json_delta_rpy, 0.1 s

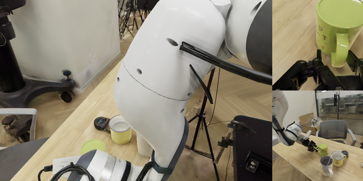R 610 74 45, 38 -65 -65, -87 -50 0, 45. Camera 346 368 663, 27 -76 -59, -94 -34 0

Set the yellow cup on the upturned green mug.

{"arm": {"position": {"x": -3.7, "y": 6.7, "z": 11.5}, "rotation": {"roll": 0.6, "pitch": 0.4, "yaw": -0.1}, "grip": 0.53}}
